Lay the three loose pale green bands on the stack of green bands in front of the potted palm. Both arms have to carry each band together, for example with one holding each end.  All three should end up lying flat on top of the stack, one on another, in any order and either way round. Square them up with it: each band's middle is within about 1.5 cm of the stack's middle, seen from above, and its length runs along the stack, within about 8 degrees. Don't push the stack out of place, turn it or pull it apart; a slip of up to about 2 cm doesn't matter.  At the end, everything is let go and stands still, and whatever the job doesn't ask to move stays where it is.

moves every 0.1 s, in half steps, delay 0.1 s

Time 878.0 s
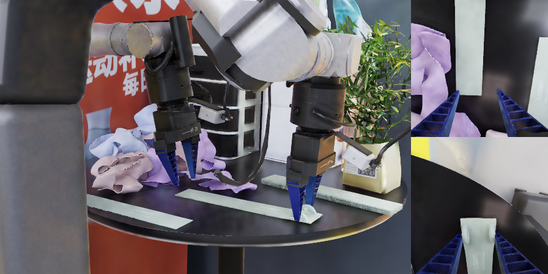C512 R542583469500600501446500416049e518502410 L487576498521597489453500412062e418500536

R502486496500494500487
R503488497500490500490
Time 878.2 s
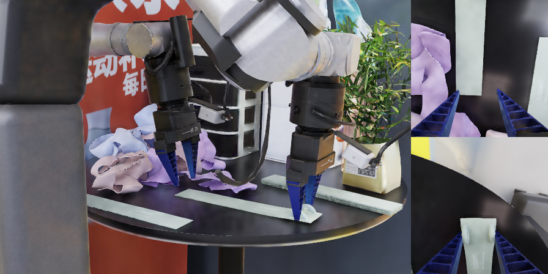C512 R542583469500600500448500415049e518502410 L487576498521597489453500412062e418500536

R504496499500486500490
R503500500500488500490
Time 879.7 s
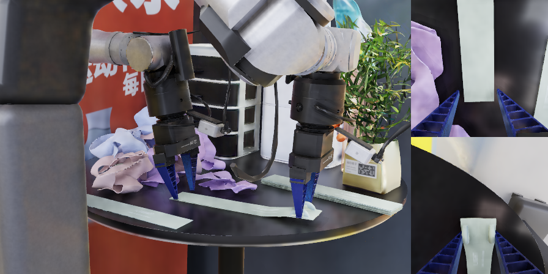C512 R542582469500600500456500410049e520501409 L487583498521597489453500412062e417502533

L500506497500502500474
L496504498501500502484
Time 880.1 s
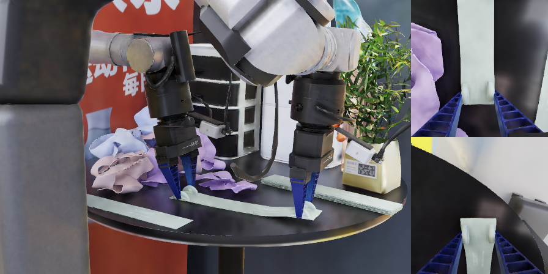C512 R542582469500600500456500410049e520500409 L488583498522597489453500412049e418503533

R498496501500502500490 L496484498501500502488
R500480500 L500468500
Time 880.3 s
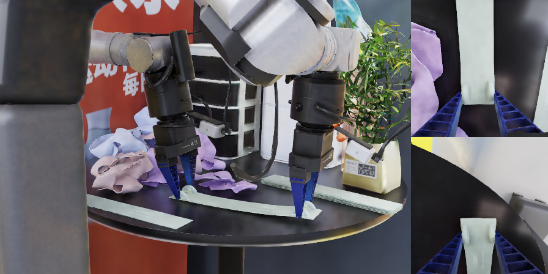C512 R542581469500600500456500410049e520500409 L487582497521597489453500411049e418502533

R502464499500504500490 L503458503500498500490
R503472500 L503474503
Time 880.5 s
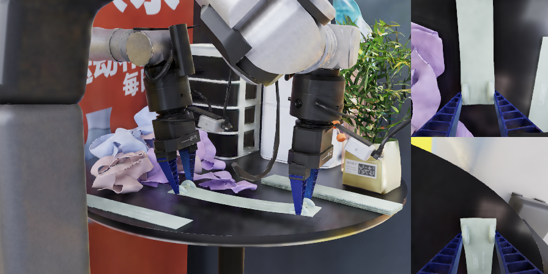C512 R542579469500600500455500411049e520500409 L487579497521597489454500411049e418502534

R500490500e507490496 L501492502
hold
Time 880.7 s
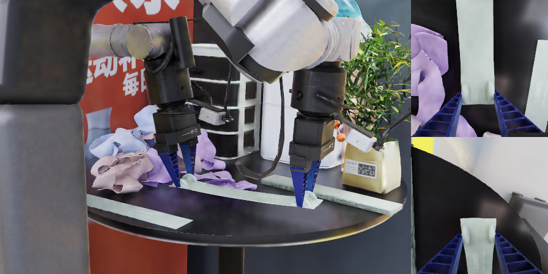C512 R542577469500600500454500411049e521499408 L487577497521597489454500411049e418501535

hold
hold
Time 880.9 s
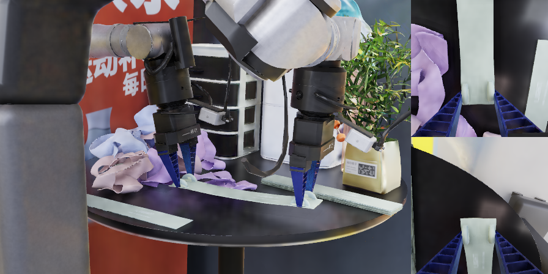C512 R542577469500600500454500411049e522499408 L487577497521597489454500411049e418501535

hold
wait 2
R513494497501502502490 L513492499500502497490
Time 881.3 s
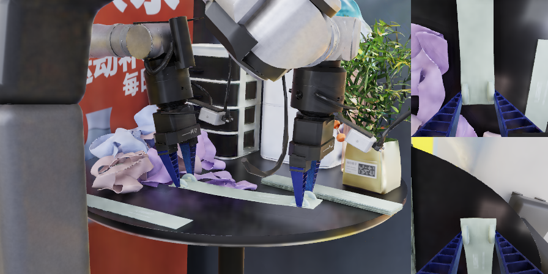C512 R542577469500600500454500411049e522498408 L487577497521597489454500411049e418501535

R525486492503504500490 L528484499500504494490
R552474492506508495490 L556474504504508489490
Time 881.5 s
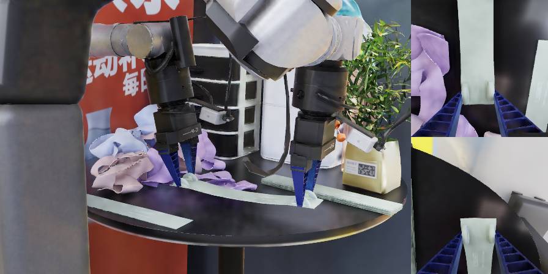C512 R543576468500600501454501411046e522498408 L489576497522597489454501411046e419501535

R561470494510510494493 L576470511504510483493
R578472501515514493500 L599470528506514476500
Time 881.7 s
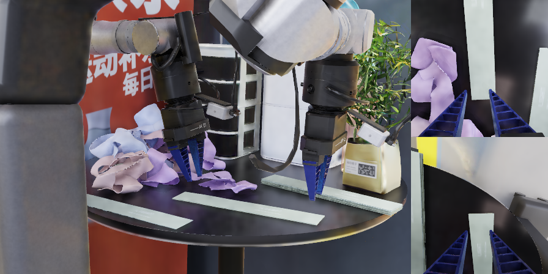C512 R549573468502600504451504413036e524496406 L495573498526596490451504413037e422499534

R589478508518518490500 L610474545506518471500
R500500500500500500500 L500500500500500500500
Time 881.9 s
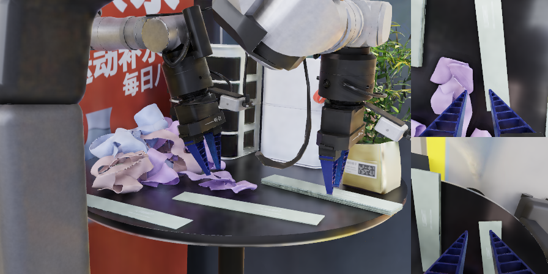C512 R557570468505599509447511416036e525495405 L505570501534594490446510417037e425497534

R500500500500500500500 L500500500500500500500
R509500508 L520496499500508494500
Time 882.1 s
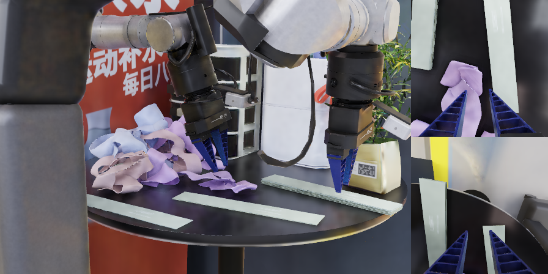C512 R558570468506599509447511416036e525494405 L505570501534594490446511417037e425497535

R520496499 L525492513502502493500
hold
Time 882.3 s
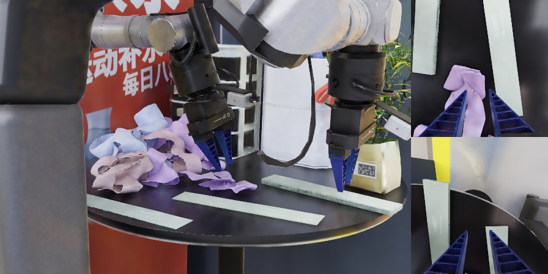C512 R560570469507599511446513417036e525494405 L508570502536593490445513418037e426496535

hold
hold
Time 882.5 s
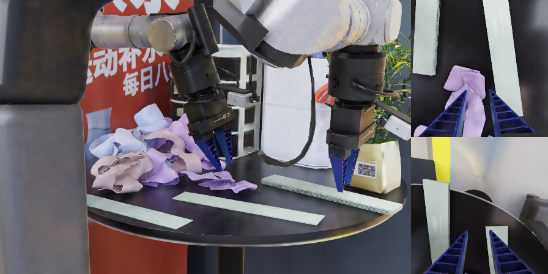C512 R560570469507599511446513417036e525494405 L508570502536593490444513418037e426497535

hold
R487506501498498501527 L486506496498498504526
R476510500494496502527 L472510492498494507526
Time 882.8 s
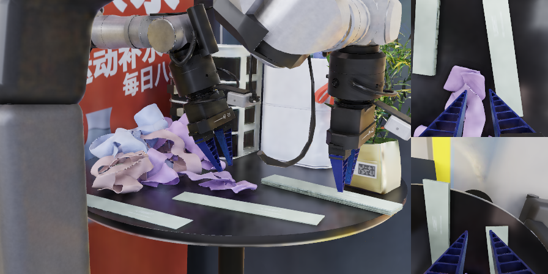C512 R559570469507599511446513417041e525494405 L508570502536593490444513418041e425497535

R453520498491492505517 L447518485495490512516
R442522500490490506500 L432524480493488517500
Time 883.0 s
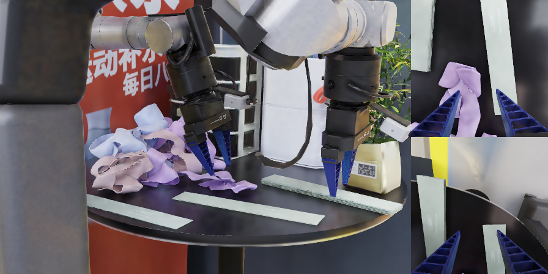C512 R556571469505600508447510416061e524495405 L504571501533594490447510416061e424498535

R442522500490490506500 L433524481496490517500
R452520499490490506500 L445520482496492514500
